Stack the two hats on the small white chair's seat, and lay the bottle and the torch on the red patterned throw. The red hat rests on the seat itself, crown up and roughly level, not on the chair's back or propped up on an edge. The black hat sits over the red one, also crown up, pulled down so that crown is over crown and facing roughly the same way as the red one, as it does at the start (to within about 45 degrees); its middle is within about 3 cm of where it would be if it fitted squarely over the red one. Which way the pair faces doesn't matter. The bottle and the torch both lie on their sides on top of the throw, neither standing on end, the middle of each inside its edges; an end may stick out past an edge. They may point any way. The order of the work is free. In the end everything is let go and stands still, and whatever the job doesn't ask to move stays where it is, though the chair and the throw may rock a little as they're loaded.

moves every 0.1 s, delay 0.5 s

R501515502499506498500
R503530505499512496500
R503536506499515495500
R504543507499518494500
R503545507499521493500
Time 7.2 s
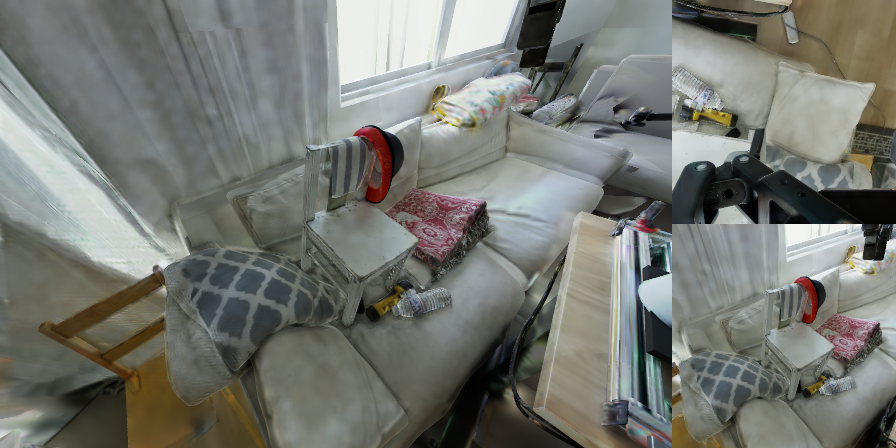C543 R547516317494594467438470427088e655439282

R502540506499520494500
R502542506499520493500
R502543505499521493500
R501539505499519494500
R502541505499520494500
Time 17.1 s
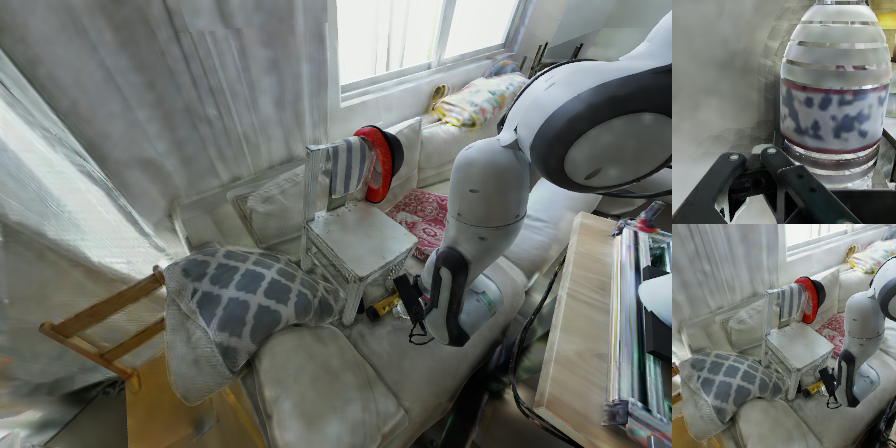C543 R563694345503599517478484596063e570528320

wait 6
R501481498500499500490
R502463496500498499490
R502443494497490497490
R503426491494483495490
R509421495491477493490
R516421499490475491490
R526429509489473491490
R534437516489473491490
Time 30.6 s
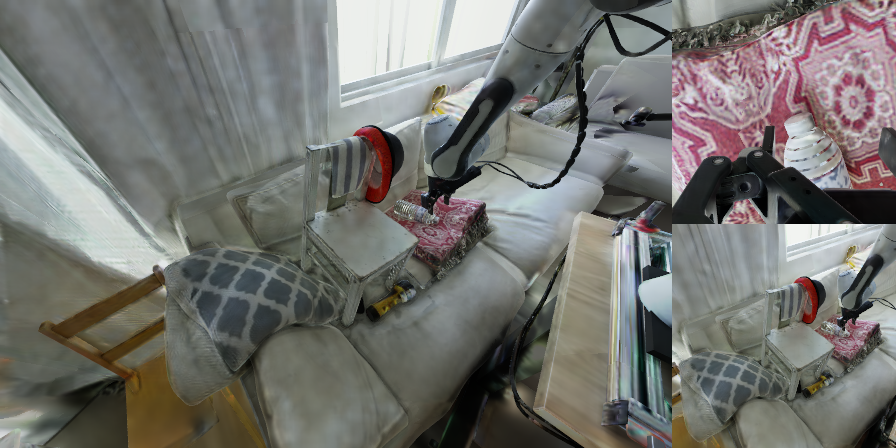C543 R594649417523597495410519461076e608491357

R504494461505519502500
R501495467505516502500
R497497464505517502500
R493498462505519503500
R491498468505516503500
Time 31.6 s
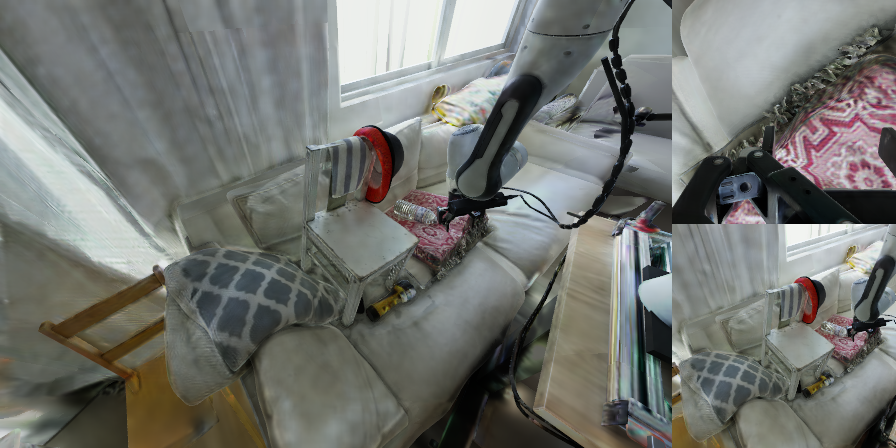C543 R600648386520598492403521512076e601481347

R461510466505516506500
R467509475504512505500
R466512475504512505500
R466515475504512506500
R462517471504514507500
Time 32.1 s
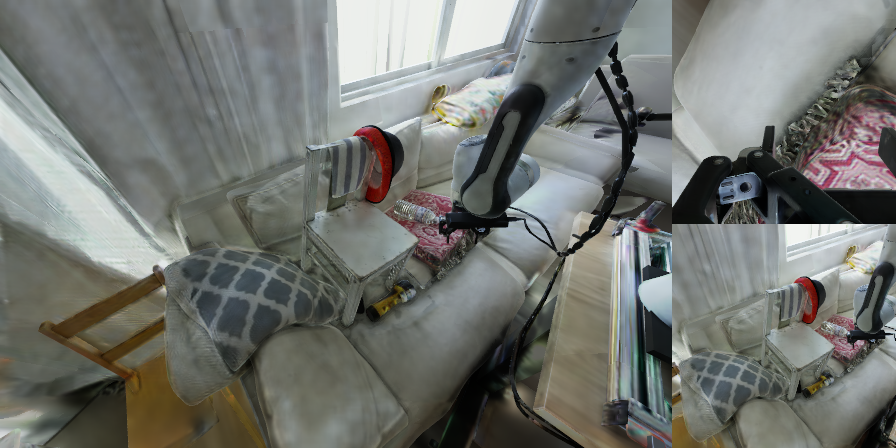C543 R593650372516598493407517534076e596480342

R467517475503511506500
R466517474503511506500
R464517473504512507500
R460518469504514508500
R466516474503511507500
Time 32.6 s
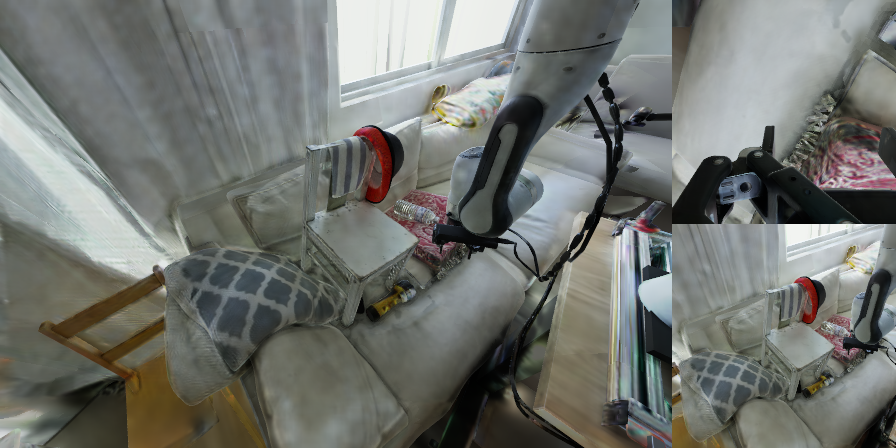C543 R585652362511599495413512549076e592481339

R465518472503512508500
R463518472503513509500
R459519469503514510500
R464518475502511508500
R460521479502511509500
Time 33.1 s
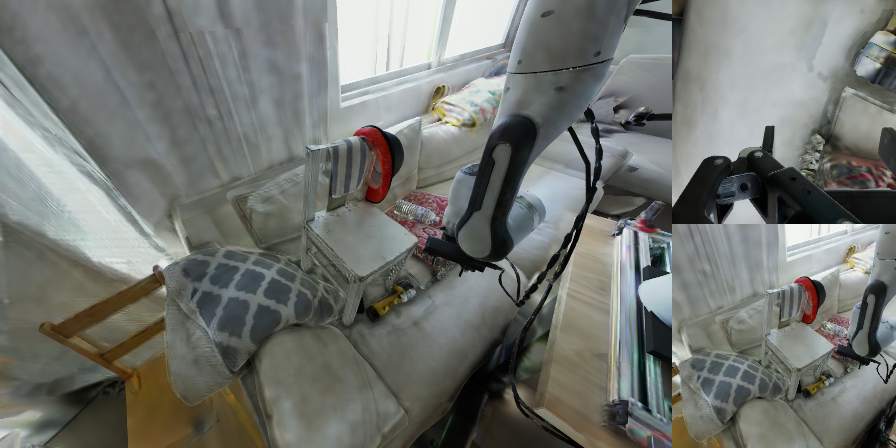C543 R574656350504600498423504563076e587486337

R455524483502511509500
R448527482502512511500
R454526485502510509500
R452529490502508510500
R449532495501507510500
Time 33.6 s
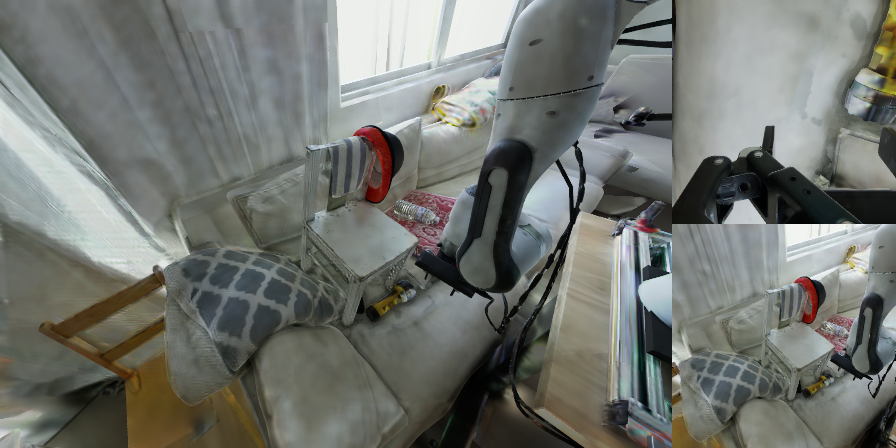C543 R567659340497600501431498573076e583492336

R445533498501507510500
R451530499501506509500
R454529501501505509500
R458526501501504508500
R461524501501504508500
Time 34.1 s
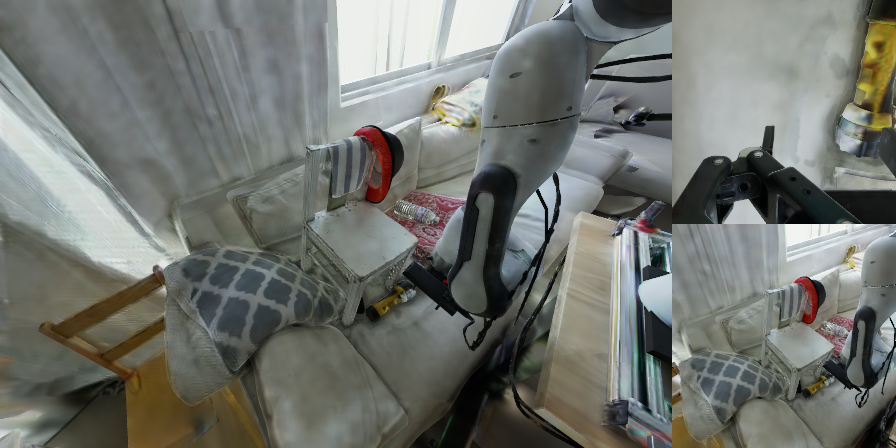C543 R555665335489599503440491579076e580501335

R463522501501503508500
R466519501501502507500
R470517501501502506500
R472515501500502506500
R473514500500502506500
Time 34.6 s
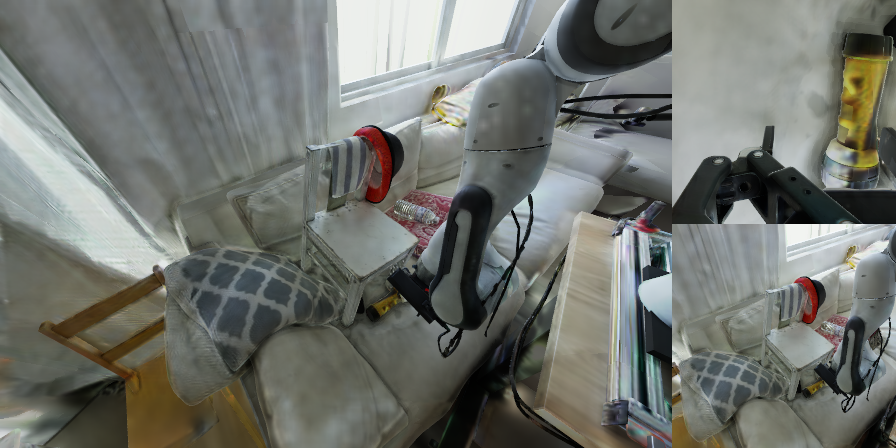C543 R544672335483598504445487582076e578510336

R474513500500501506500e498520498
R474513500500501506500e498520497
R478512500501501505500
R482510502501501504500
R484509502501500504500
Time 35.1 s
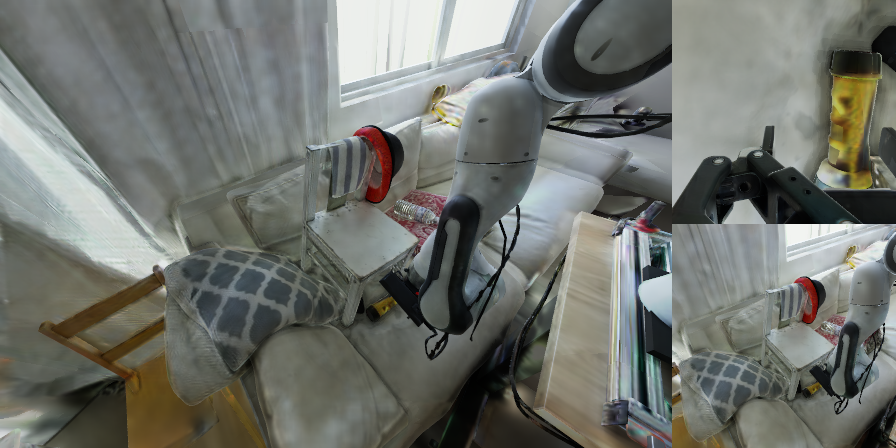C543 R538676335480598505447485583076e578515336

R485508502501500504500
R486507503501500503500
R487507503501500503500
R489507503
R492506502
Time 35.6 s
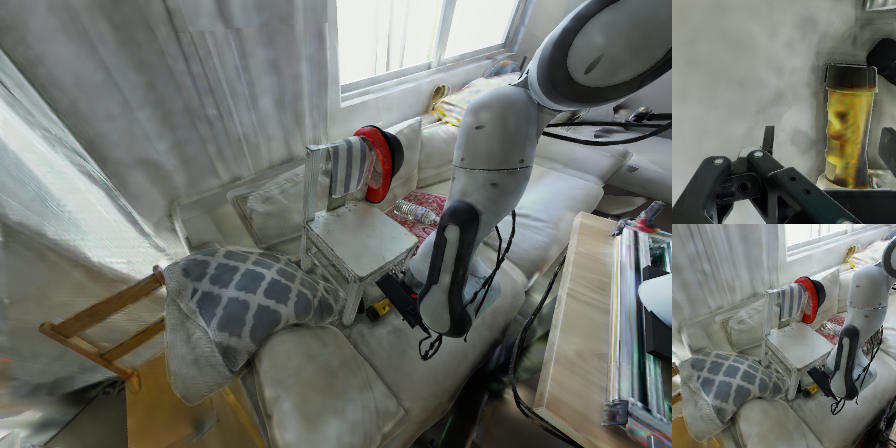C543 R535677335477597505448484584076e577517335

R496504501
R498502500
hold
R500498499
R501497500
